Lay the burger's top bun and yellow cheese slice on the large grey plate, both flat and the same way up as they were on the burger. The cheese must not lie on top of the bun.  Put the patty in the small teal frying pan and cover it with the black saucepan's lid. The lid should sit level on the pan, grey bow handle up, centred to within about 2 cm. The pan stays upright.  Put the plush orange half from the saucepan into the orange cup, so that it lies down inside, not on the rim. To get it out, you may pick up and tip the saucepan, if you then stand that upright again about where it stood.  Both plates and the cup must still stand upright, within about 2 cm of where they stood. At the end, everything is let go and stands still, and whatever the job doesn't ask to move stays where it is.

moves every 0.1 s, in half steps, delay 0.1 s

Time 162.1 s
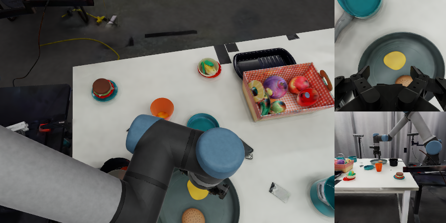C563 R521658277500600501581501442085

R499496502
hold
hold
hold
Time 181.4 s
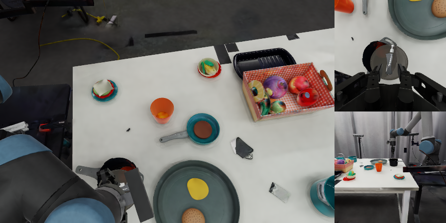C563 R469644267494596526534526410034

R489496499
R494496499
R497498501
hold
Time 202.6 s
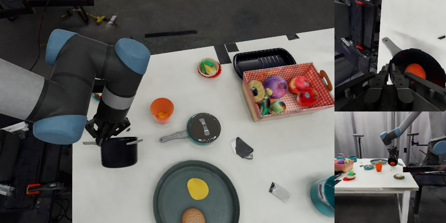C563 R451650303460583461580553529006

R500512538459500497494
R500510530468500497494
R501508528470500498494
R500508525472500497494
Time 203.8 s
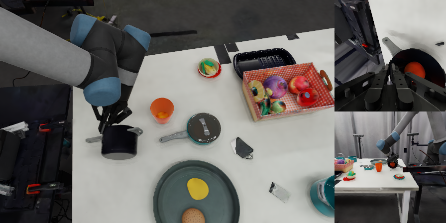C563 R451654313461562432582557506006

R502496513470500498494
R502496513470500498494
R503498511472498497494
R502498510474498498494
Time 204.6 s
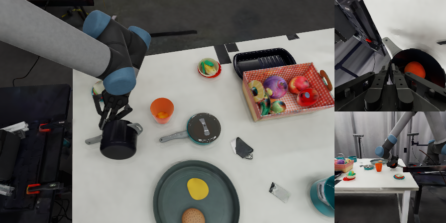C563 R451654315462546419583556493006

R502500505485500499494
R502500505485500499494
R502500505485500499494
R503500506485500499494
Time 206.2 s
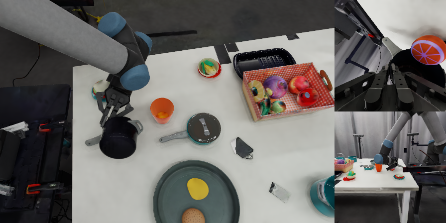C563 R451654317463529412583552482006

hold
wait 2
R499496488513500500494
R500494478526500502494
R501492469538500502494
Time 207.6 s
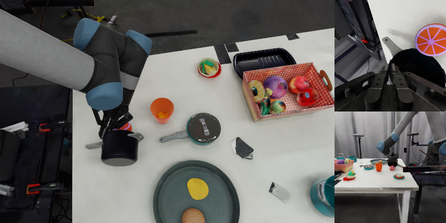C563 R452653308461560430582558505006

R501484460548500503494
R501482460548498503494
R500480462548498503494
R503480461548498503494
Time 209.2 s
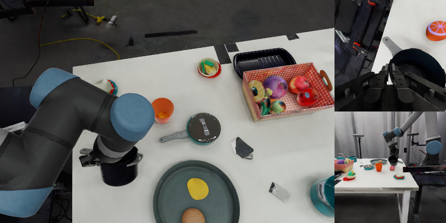C563 R453649288456590499578539549006

R504512457553500503494
R503514459553500503494
R503516459551500502494
R503518461550500504494
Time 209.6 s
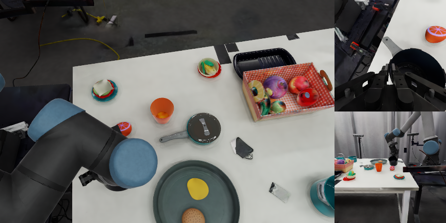C563 R453650282454587518577529557006

R503520461548500503494
R503522461547500504494
R503524463546500504494
R503526463546500504494
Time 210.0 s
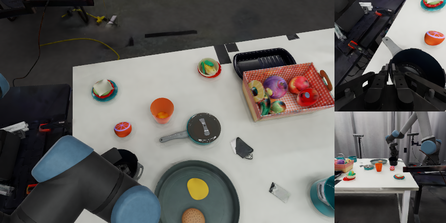C563 R453652278453581535577518562006

R503526463546500504494
R503526463544500503494
R502528465544502503494
R502524474533502501494
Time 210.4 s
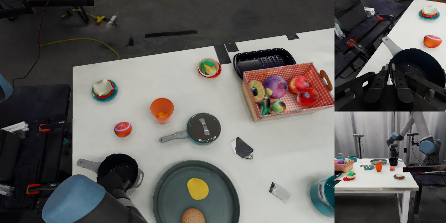C563 R454655273451572549576507564006

R502520483522502500494
R503516490513502500494
R502512496506500501494
R501510498
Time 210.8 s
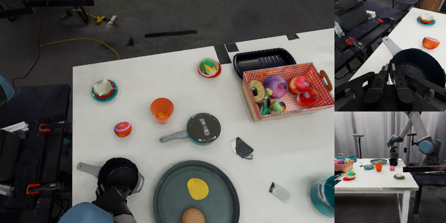C563 R454658271451566557576501564006

R500506500
R500504500500500500527
R500502500500500500527
R500502500500500500527
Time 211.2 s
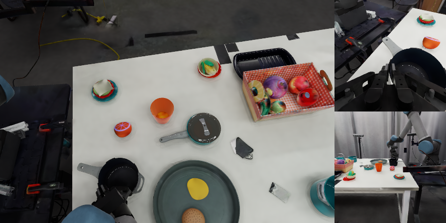C563 R454659271451566557576501565006

R500502500500500500527
R500502500500500500516
hold
hold
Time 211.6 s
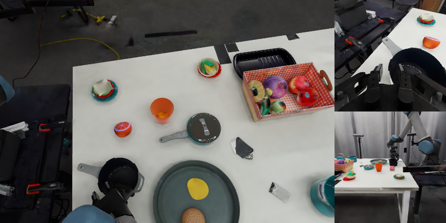C563 R454659271451566557576501565032

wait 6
R501490498
R505480496
R506470497
R509462496
R508458497
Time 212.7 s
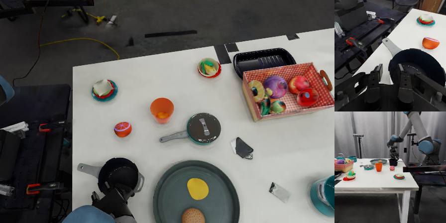C563 R454657270451565558576501565032

R509456500
R508454502
R507454504
R508452506501500498540
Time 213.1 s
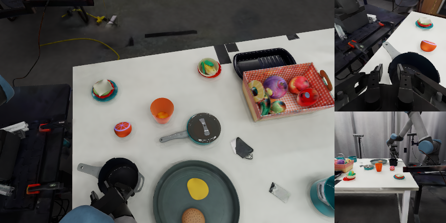C563 R455653270451565557576501565032

R507454508501500498540
R505464507500502500540
R504474505500502500540
R503482504498500499540
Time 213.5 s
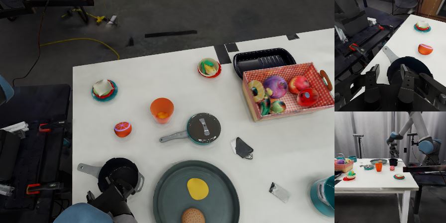C563 R455648271451565558576500565052

R504488502498500499525
R504492502498500499513
R504494502498500499513
R502494501
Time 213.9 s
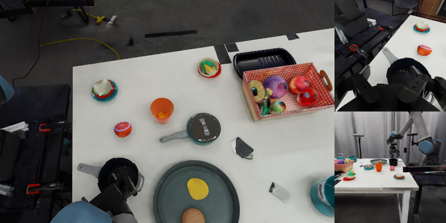C563 R455647271451565558576501565084

R503496499
hold
hold
hold
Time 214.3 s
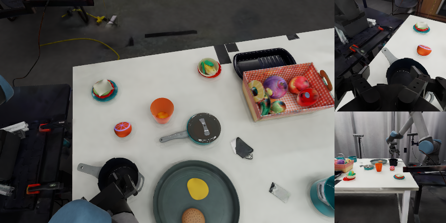C563 R456646271451566557576501564085

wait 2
R500504504501498498500
R503510515496494495500
R509518534489486487500
R516528556480478478500
R521536576473470470500
R525540594466462462500
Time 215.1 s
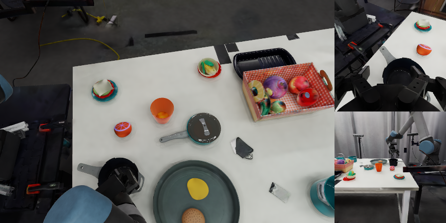C563 R457648275452570552573500568085

R528540611461456455500
R527534625459452449500
R526526636458450442500
R521516642460450438500
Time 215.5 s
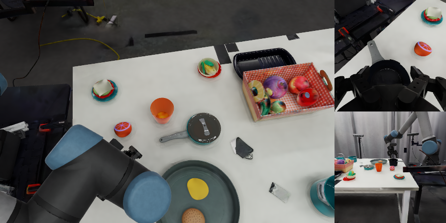C563 R461653287458585532560499580085

R515506643463452438500
R508496640467454438500
R502490630472458440500
R496484615478462448500
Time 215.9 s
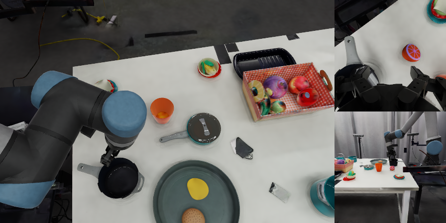C563 R463654304478597511543500590085

R490484596485470456500
R490486571490478468500
R492490545493486478500
R493494526495492488500
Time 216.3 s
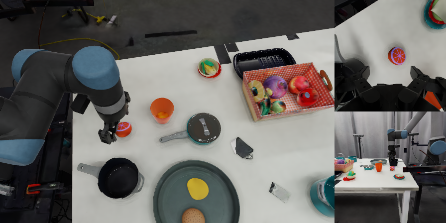C563 R463652316496600502530500595085

R494498512497496494500
R495500506
R496502503
R497502501
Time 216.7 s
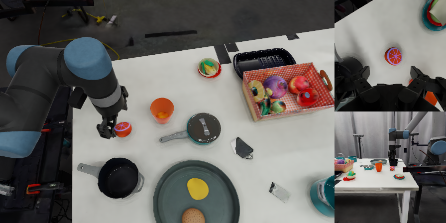C563 R463651319500600500528500596085

hold
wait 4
R497508505
R496514512
R494524515
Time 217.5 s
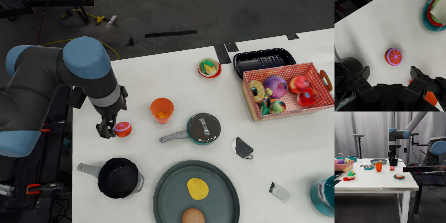C563 R462652319500600500527500596085

R494532515
R495538513
R496542512
R496544507
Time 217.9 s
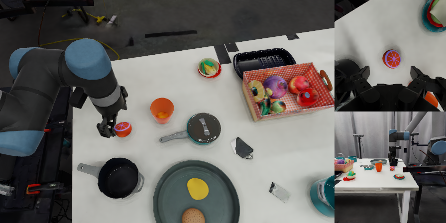C563 R462655320500600500528500596085

R497546505
R497546505
R498546504
R498546504
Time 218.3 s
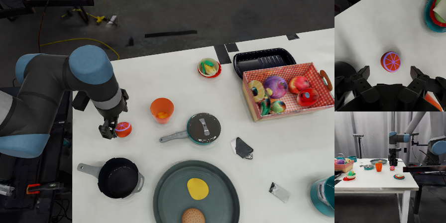C563 R462660321500600500528500596085

R499546502
R499546502
R499546502
R499540502
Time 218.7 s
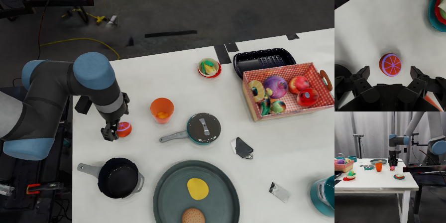C563 R462665321500600500528500596085

R499532502
R499524502
R499518502
R497514501
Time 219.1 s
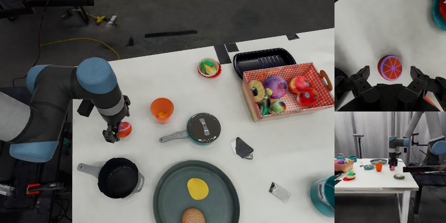C563 R462669321500600500528500596085

R498510499
R498506499502500501460
R500504500502500501460
R500502500502500501460
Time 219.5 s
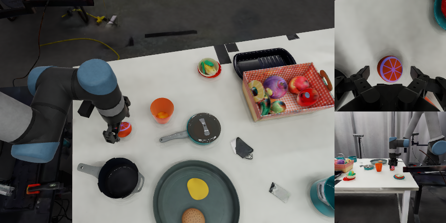C563 R461670321500600500528500596085

hold
R500502500500500500460
R500502500500500500460
R500502500500500500460
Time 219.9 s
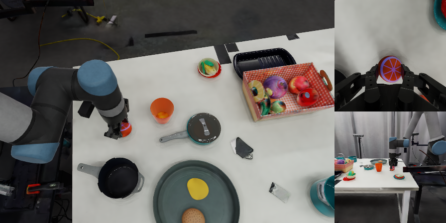C563 R461670321500600500528500596045

R500500500500500500460
R500500500500500500460
R500500500500500500460
R500500500500500500460
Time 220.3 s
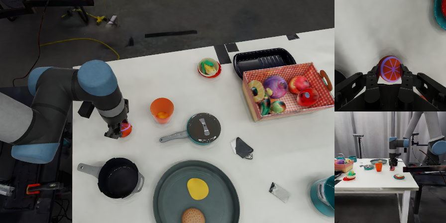C563 R461671321500600500528500596040

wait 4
R500488500
R500476500
R502466501
R502458501
R504452500
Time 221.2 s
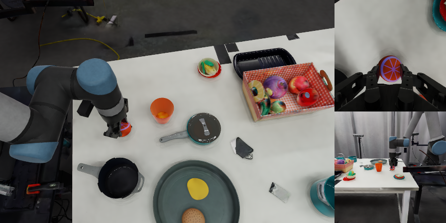C563 R461669321500600500528500596040

R506450501
R508448502
R508448502
R510448503
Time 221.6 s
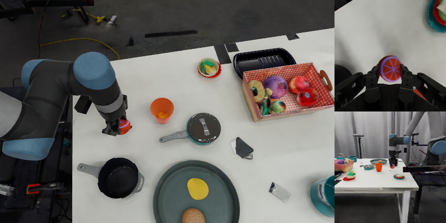C563 R461664321500600500528500596040

R510448503
R512450504
R511450506
R512450506
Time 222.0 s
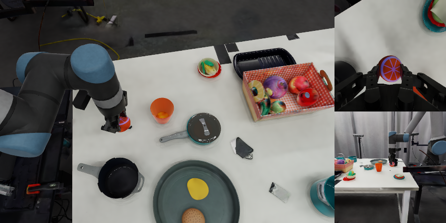C563 R462658322500600500528500596040

R512450506
R515450506
R517450507
R519450507
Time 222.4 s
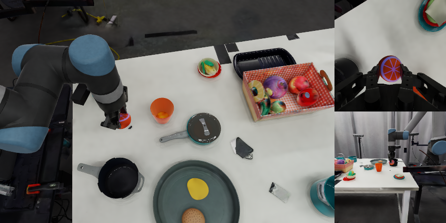C563 R463653322500600500528500596040

R519450507
R515460506
R511472506
R507482504
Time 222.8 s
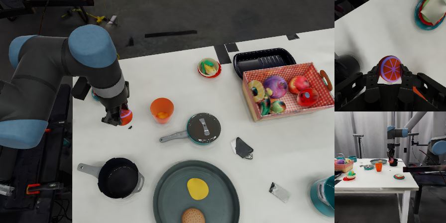C563 R465648323500600500528500596040

R505488503
R504492502
R504494502
R502494501
